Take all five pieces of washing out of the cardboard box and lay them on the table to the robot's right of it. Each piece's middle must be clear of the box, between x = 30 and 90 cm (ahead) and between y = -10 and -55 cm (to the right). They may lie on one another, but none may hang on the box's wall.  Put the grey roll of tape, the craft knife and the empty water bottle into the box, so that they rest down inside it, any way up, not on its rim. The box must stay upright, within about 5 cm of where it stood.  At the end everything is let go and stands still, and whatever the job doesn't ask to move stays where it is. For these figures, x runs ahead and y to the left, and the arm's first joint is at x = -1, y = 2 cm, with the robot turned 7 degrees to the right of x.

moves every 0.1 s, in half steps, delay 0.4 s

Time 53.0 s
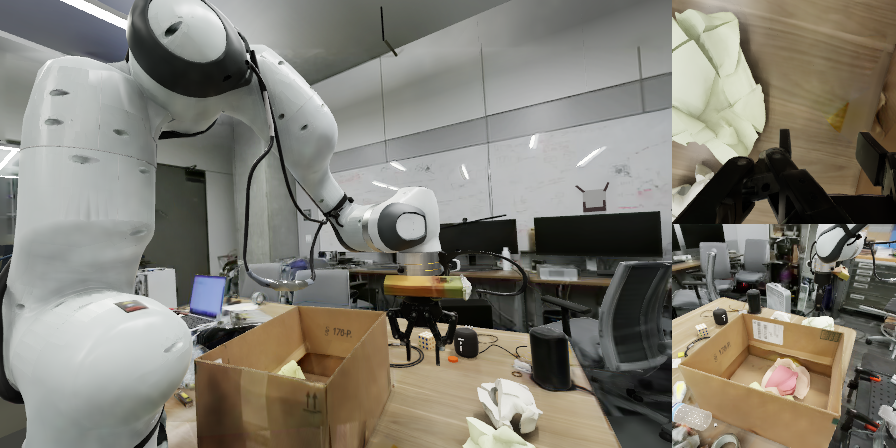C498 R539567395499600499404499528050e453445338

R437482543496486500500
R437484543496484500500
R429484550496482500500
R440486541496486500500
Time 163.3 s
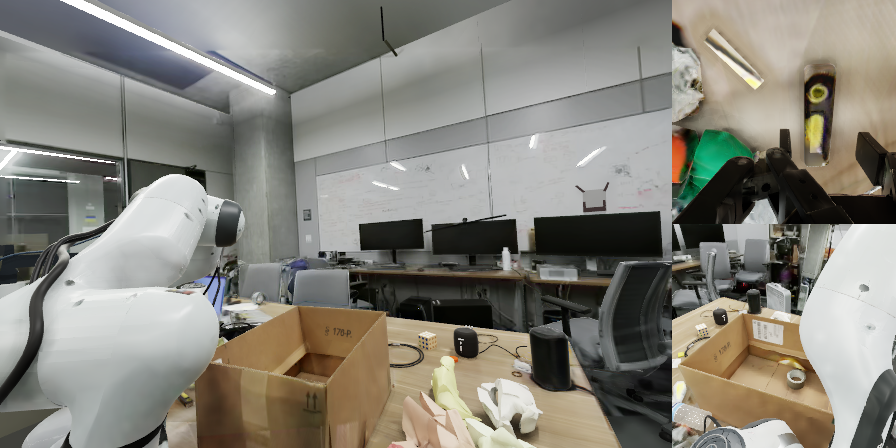C498 R368619486481597518433500426050e424485396

R502496496
R502496496
R492512499
R486526504
R481536506
R479538508498500500500
R481542514
R486540516
R490538517
R490536517
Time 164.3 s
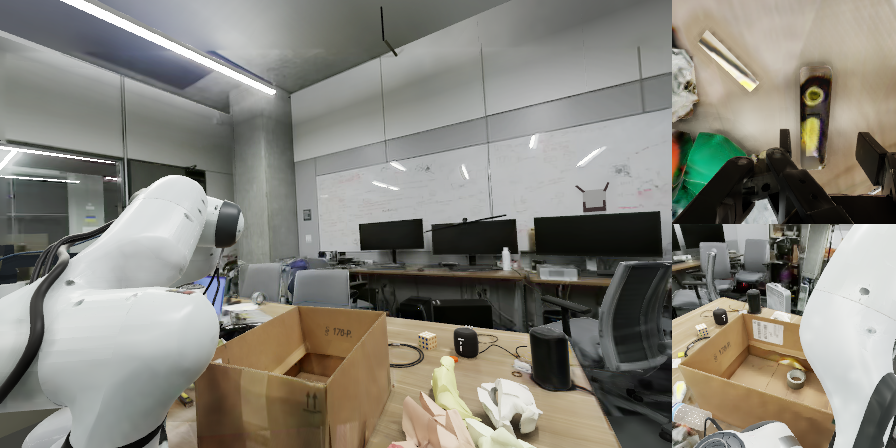C498 R367621485481597517433500425050e423486397

R490534517
R490532517
R490532517
R490526515
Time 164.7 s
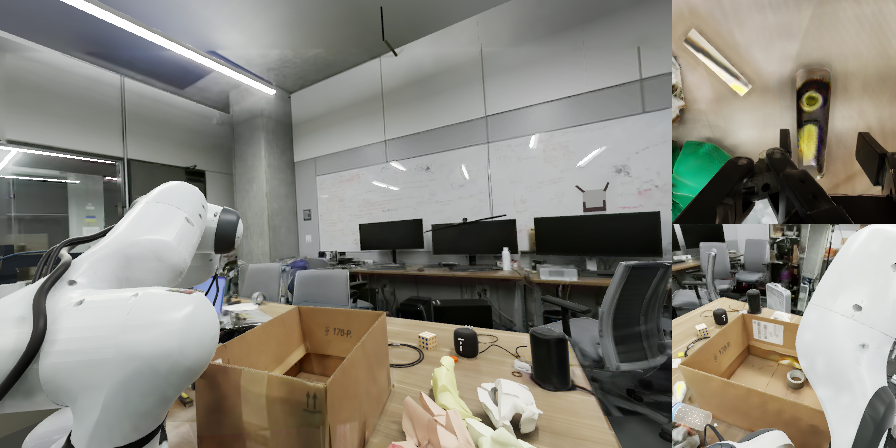C498 R366625485481597516434499425050e422489398

R492520515
R491516513
R493514513
R495514511
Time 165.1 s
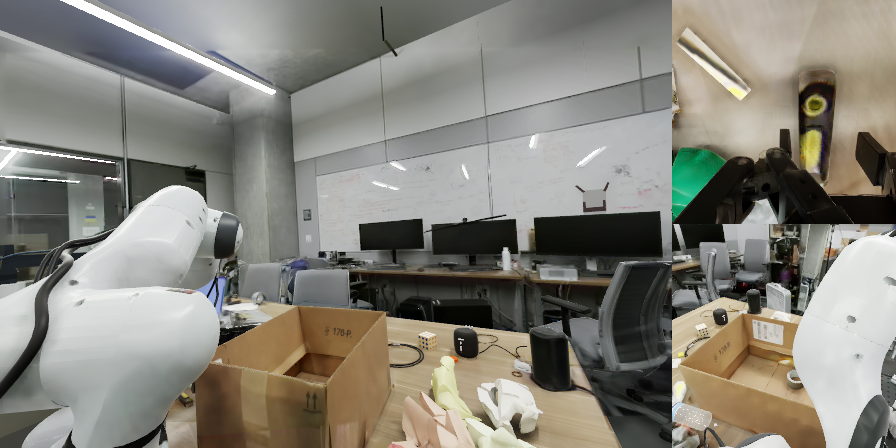C498 R365628486481597515434499425050e422492399

R495514511
R495512509
R495510507
R497504506
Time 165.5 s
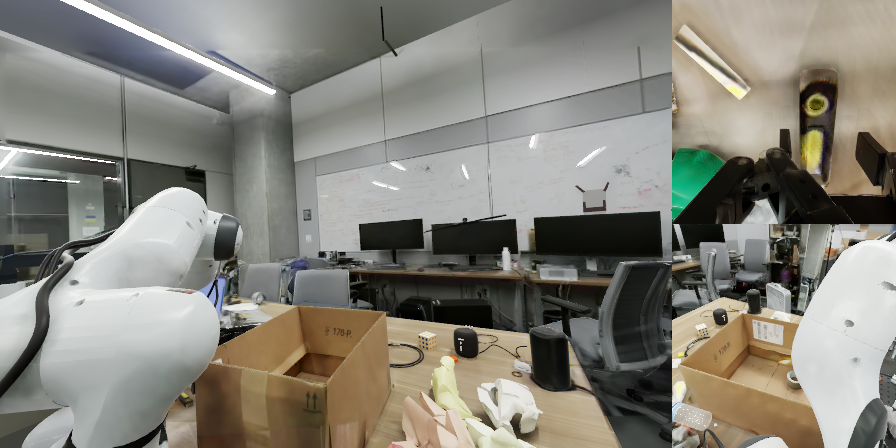C498 R365628486481597516434499425050e421493399

R498500504
hold
hold
hold
